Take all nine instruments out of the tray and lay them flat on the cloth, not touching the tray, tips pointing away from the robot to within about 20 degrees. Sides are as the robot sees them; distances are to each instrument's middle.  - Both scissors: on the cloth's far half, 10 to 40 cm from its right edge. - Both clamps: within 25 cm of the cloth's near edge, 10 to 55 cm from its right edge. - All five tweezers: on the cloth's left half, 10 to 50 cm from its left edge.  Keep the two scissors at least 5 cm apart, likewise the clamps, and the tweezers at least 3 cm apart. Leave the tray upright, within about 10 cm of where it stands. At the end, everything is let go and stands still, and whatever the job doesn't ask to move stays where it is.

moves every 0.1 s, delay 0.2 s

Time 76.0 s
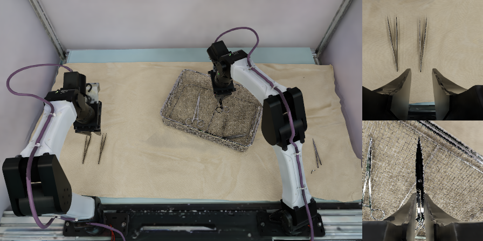C559 R539719412496594534599499515009 L429708369500594533600500502027

R504462491500503501491
R503470495501503502491
R502472497502503502491
R501472499503503503491
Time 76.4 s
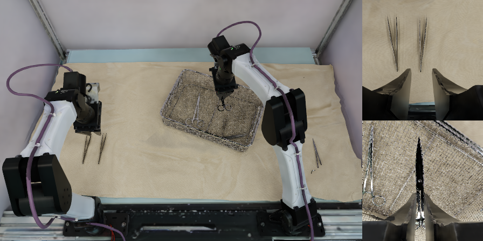C559 R540715408498596529599498515009 L429708369500594533600500502027

R500471501504503503491
R500474502504502503491
R499478501504502502491
R500483500503501502491
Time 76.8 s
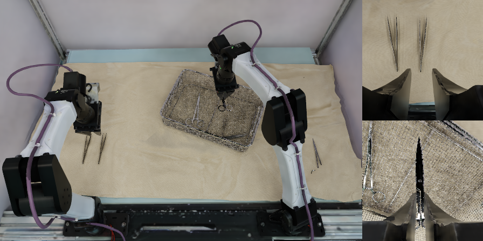C559 R540712408498596529599498513009 L429708369500594533600500502027

R500490499
R500496500
R499502501
R499505501
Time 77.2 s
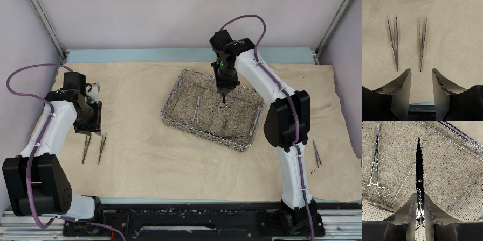C559 R540707408496594533599500512009 L429708369500594533600500502027

R500505501
R500505501
R500505501
R500505501
R500505501
R500505501
R500505501
R504504502 L508500501501501500500
R509503504 L515500502
R519501508 L529500505502502500500
R529499512500501499491 L538499508503501499500
R536497514500502499491 L542499509504500499500
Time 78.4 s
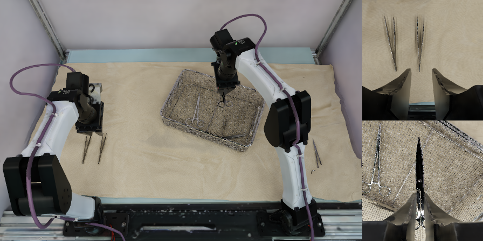C559 R540707408496595532599500512009 L433709369500594533600500499027

R539495515501502499491 L543499510505499499500
R538494514 L543498511505498499500
R536495512501500499491 L543497513506497499500
R536495512 L544496514506497499505
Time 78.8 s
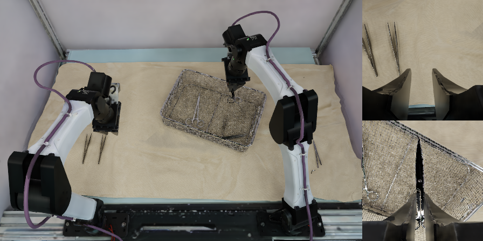C559 R552706413498594534600500508009 L447709370502594534600500493027

R537495512502500499491 L545493517507497499505
R537495513 L546489520508497498500
R537495514503500499491 L547486522510497498500
R537494515504500499491 L548486522510497497500
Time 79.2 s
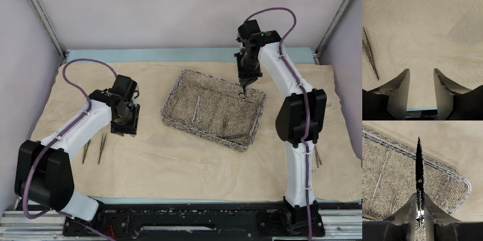C559 R562704416499594535600499506009 L461712370502594534599501490031

R536496515504500499491 L547486521509497497500
R536496517504500500491 L548487521509497497500
R536495519506499500491 L549487521509497497500
R536496521506499500491 L549487520509498497500
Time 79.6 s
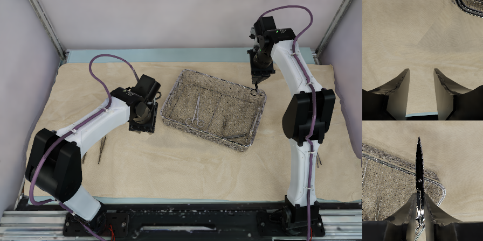C559 R573703419500593536600499503009 L475712373503593538599502488031

R536504519505499499491 L550486520509498497500
R535507519504499499491 L549486520509498497500
R535511520504499499491 L549486520509498496500
R533517520503499500491 L549487518508498497506
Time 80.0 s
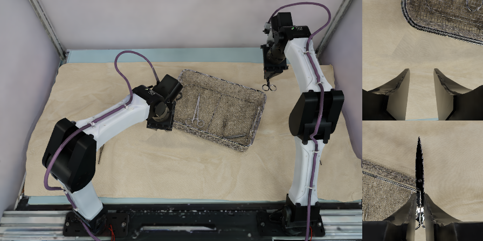C559 R584701423501591541600499501009 L489712375504591541599502485031

R531523519502500500491 L549487517508499497506
R529525518 L549487517508499497500
R523530516500499500491 L547488515507499497500
R519534515499499500491 L546488514506499498500
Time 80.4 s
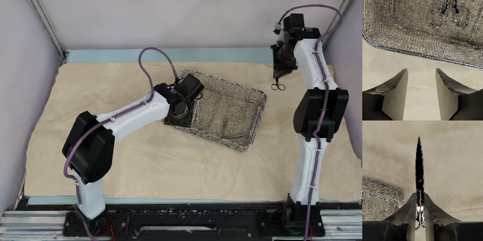C559 R593706426501591541600499499009 L504712379507589545598501483036

R516537513498499500491 L546489513506499498500
R512538511498498500491 L546489512506499498500
R510538509498498500491 L545490511506499499500
R509537508498499500491 L544489511505499499500
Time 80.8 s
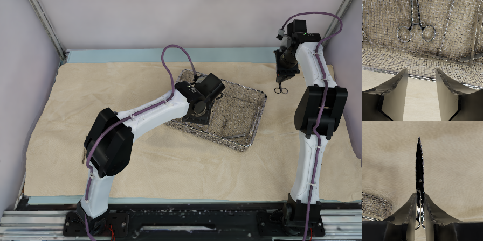C559 R597716428501593537600499499009 L519712382509587549598500480036

R507536505497499501491 L544489511505499499500
R506538502495499501491 L543490510505499499500
R505535500495499501491 L539491508505499500500
R505528499496499501491 L529491506504499500505
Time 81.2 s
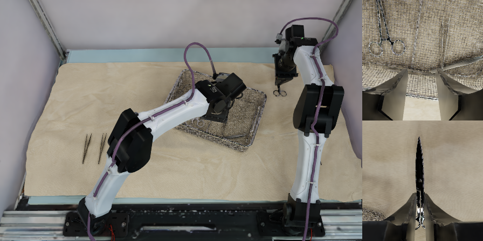C559 R598724430501593536600499499009 L535711385512585551598500478036

R505521501 L520492505503499501505
R505515502 L507491503502498501500
R505514501 L502490504502498501500
R505514499498499500518 L498490502502497501500
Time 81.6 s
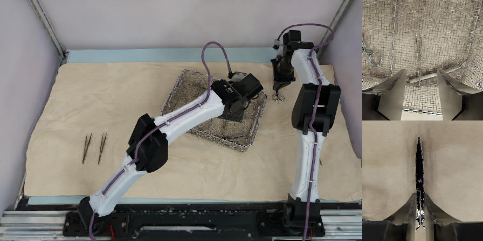C559 R598728430500594534600500500009 L544712387513584553597500476041

R505515498497499500518 L499489502503498500500
R504515497497499500516 L500490503503498499500
R505514497 L500491502503498499500
R504510498 L500491502502498499500
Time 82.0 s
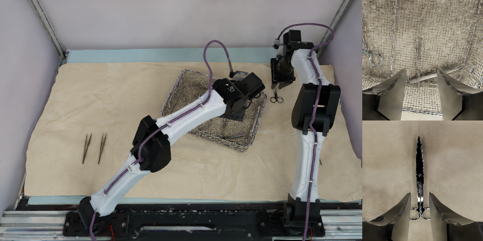C559 R599729431500594534600500500026 L544711387512584553597501477041

R503506499 L500492502
R501503500 L500492501
R500493505502500500500 L501493502
R499483509504500500500 L501495501
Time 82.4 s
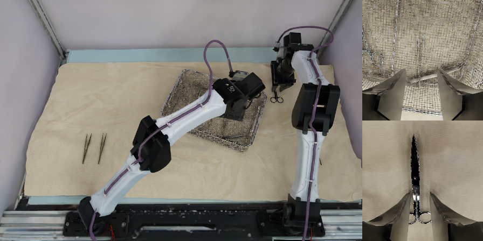C559 R600732430500595532600500500026 L544711387511584554598501478041

R499468509506500500500 L501495501
R499456507506500500500 L501497500
R499456502504500500500
R499455496503500500500
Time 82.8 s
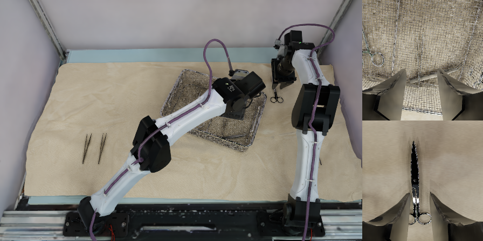C559 R600728433500593536600500500026 L544710387511583555598501479041

R499459493503500500500
R498465489
R498462490503500499500
R499458492504500499500
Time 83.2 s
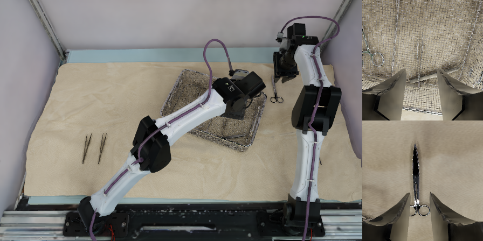C559 R600722433500593537600500501026 L544710387511583555598501479041

R499455494506500499500
R499456495506501499500
R499459495506501499500
R499461494505501499500
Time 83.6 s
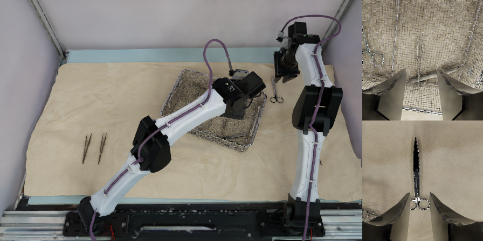C559 R600719432500593537600499501026 L544710387511583555598501479041

R499463493504501499500
R499465493504501499500
R499467494504501499500
R499467496505501499500
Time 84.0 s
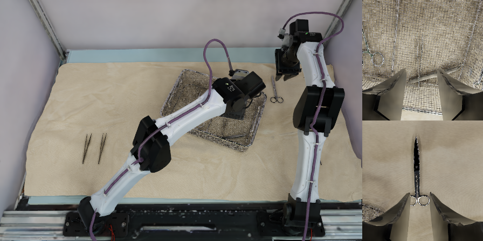C559 R600717432500593538600499501026 L544710387511583555598501479041

R499468496505501499500
R499469496504501499500
R499470496504501499500
R499473497504501500500
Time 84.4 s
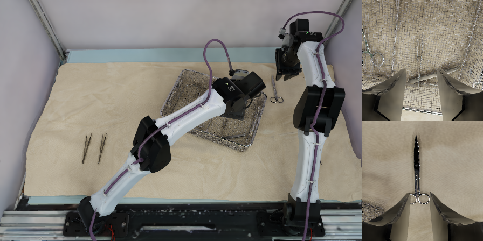C559 R600715432500592539600499501026 L544710387511583555598501479041

R499478499504501500500
R499487500
R500497501
R500505501
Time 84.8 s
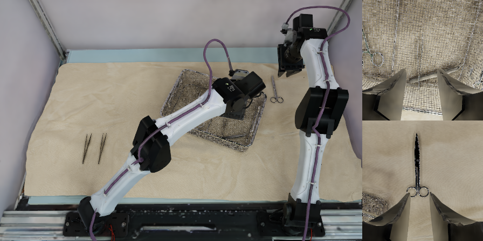C559 R600707431501590543600499501026 L544710387511583554598501479041

R500508501
R500507501
R500507501 L501498500
R500507501
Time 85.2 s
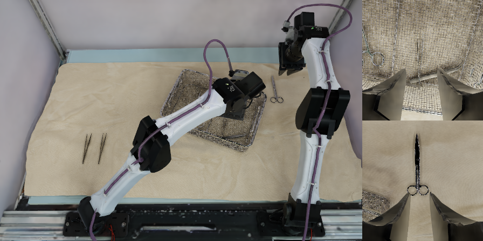C559 R600706431501590543600499500026 L544710387511583554598501478041

R500507501 L501498500
R500507501 L500498501
R500507501 L500498501
R500507501
R500506501 L497503498497501500500
R500506501 L495509495494503501500
R500505501 L494524495493503502500
R500502501 L493534496493503502500
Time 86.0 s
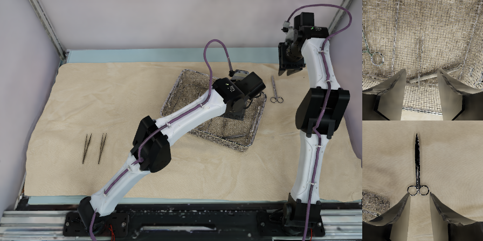C559 R600707431501591542600499500026 L544711386512584553598501478041

L494537498495502501500
L498526501497502499500
L502517505500502497500
L503509508502501496500
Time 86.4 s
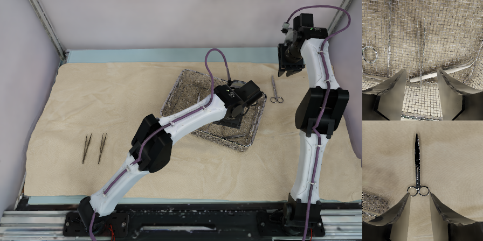C559 R600708431501591542600499500026 L541723382508588546597504476041

L501508508502501497500
L500508507
L499507507
L498505506
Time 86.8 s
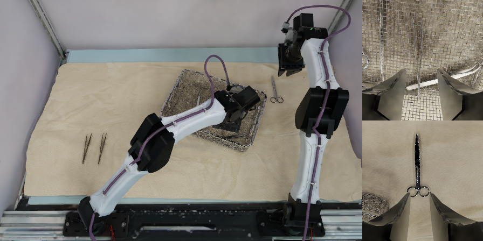C559 R600708431501591542600499500026 L543727383511588547597501475041

L497506505
L497505505
L497504505
L496506504
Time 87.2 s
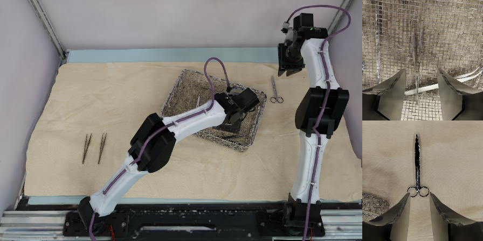C559 R600708431501591542600499500026 L543729383512587547597501475041

L495506504
L495507504
L495506504
L494506504
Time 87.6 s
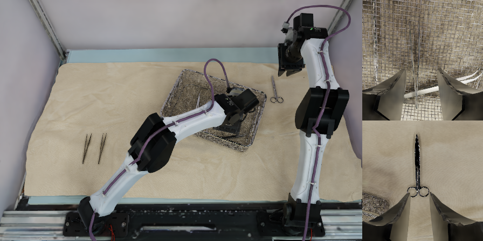C559 R600708431501591542600499500026 L544730383512587548597500475041

L494506503
L494507503
L493506503
L493506503
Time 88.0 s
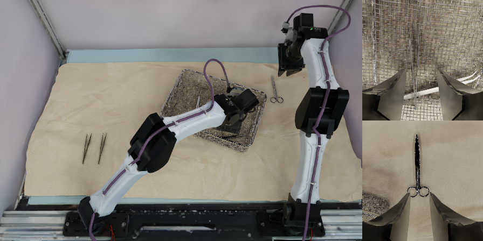C559 R600708431501591542600499500026 L544730384513587548597500475041

L493506502
L494506502
L494506502
L494506502
L495506500
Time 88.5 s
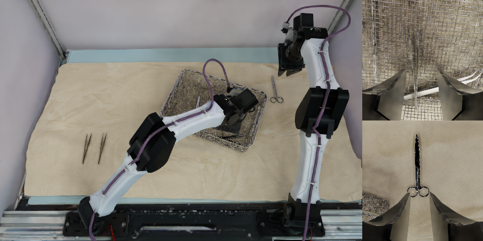C559 R600708431501591542600499500026 L544730384514587548597499474041

L497506499
L498506498
L498506498
L498505498
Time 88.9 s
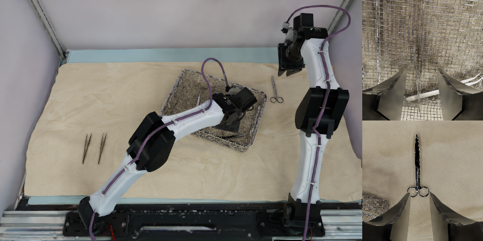C559 R600708431501591542600499500026 L543730385513587548597499475041

L498505498
L498505498
L498505498
L498505498
L498505498
L498505498
L498505498
L498505498
L498505498
L498504498
L499504499
L499504499
L499504499
L499504499
L499504499
L499504499
L499503499
L499503499
L499503499
L499503499
L500503499
L499503499
L499503499499500501460
L499503499499500501460
L500503499499500500471
L499503499
L499503499
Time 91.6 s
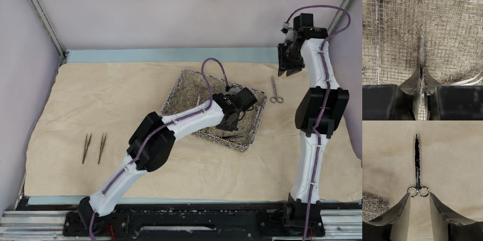C559 R600708431501591542600499500026 L543730385513586548597499475003

L499503499
L503496502500500499498
L506489505501500498498
L507476506502500497498
L508463507502500497498
L507443506504500494498
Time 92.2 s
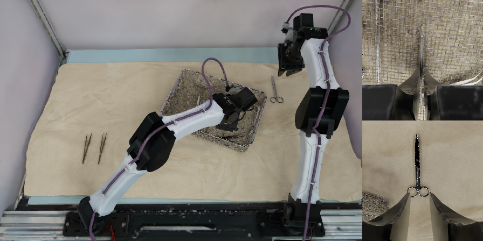C559 R600708431501591542600499500026 L543730385513587548597500475003

L508424507506500491498
L510426508508500489498
L515430512509500487498
L512433510509500487498
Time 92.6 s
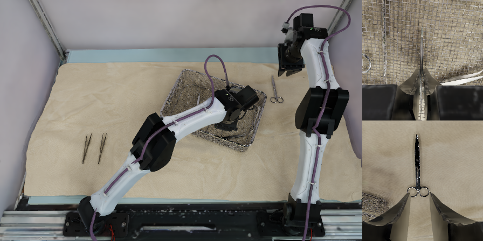C559 R600708431501591542600499500026 L541726383507589544597505475003

L509430508509500488498
L511433509509500487498
L512433510510500487498
L513437511510500486498
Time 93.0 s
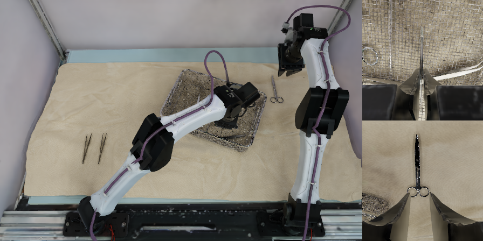C559 R600708431501591542600499500026 L540723383506590543597506475003

L514439511510500486498
L515440511510500486498
L514440511510500486498
L514442511510500486498
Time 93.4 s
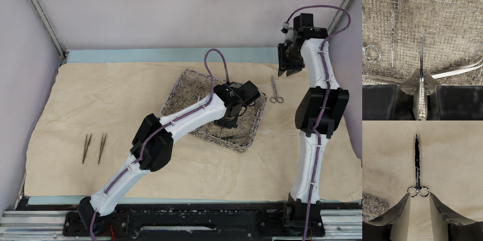C559 R600708431501591542600499500026 L539722382506590543597506475003

L512449509509500488498
L510459508507500490498
L508473507505500493498
L504490504503500497498
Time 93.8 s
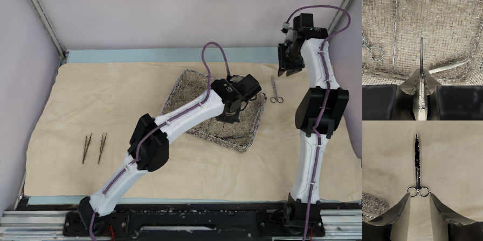C559 R600708431501591542600499500026 L542710384514586549597499475003

L501504501
L499509500
L498510499
L497510499
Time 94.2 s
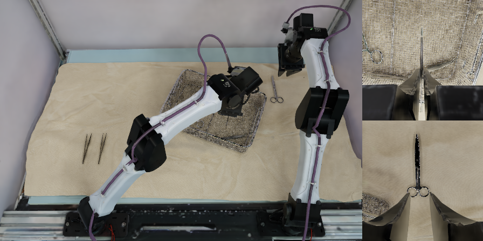C559 R600708431501591542600499500026 L544705386518584552597495475003

L497510499
L498507499
L499504499
L499504499
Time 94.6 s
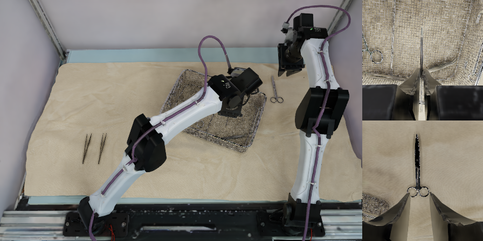C559 R600708431501591542600499500026 L543706386517584551597496475003

L499504499
L499504499
L500502499
hold
hold
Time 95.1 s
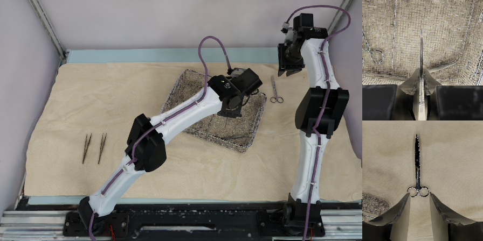C559 R600708431501591542600499500026 L543707386516584551597497475003

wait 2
R496500499 L495500498
R492500497 L489499498
R482500494499501500500 L475494495499498500498
R475495494 L466479496501497497498
R469487496503502500500 L462466499503496494498
R466483496505502500500 L461461501504496493498
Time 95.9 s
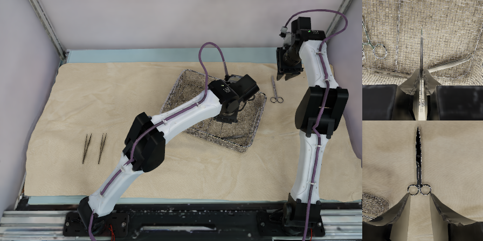C559 R597713428500593537600500500026 L536714382509588547597503476003

R468483496505504499500 L462467501504497493498
R470487495505505499500 L462478497503497495498
R470489496504505499506 L460488495501497497498
R470491495504505500506 L460490495501497497498
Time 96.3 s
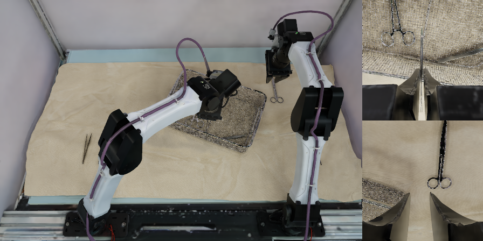C559 R586711425500593537600500500026 L522705381510586550598500480003

R470491496504505500505 L460489496501498497498
R470490494503505500500 L459490495501498496498
R470489495504506499500 L460491495501498496498
R469489495504506499500 L461494494501498496498
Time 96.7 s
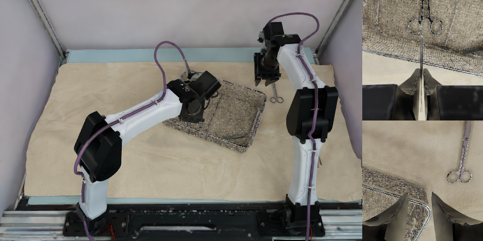C559 R576712421500593536600501499031 L507704378506586550599502485003

R469491492503506499500 L462498494500498496498
R470491493503505500500 L461501494500498497498
R471491493503505500500 L462503494500499497498
R471491492503506500506 L461504493500499497498
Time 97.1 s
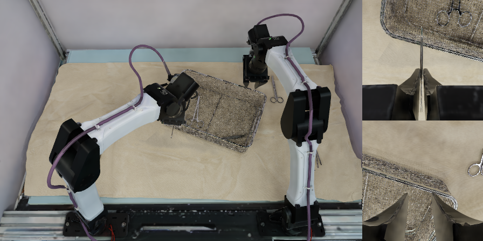C559 R565711418501593536600500497031 L493704376504586550599501489003

R471491492503506500506 L462504493500499497498
R470491491502506500500 L463504494500499497498
R470492491502506499500 L463504494500499497498
R471492490501506499500 L462506494500499497498
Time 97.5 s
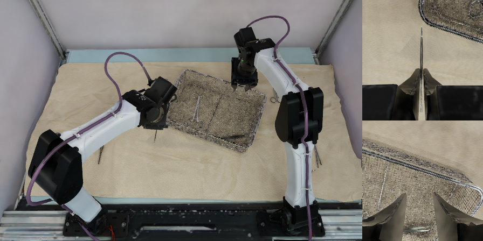C559 R555711415501593536600501495037 L478707373502587550600502493003

R472492490501506499500 L462507493
R472492490501506499500 L463508493500500497498
R471492491501506499500 L464509494500500497498
R471493493501506499500 L465510494
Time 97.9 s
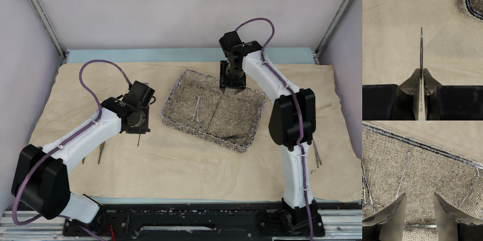C559 R545711411501594535600501493037 L464709370499587550600502498003

R470495493501505499505 L466515495500501498498
R470500492500505498505 L468520495500501498498
R472506491498506498500 L471523496
R470510490497506497500 L479530498500503497498
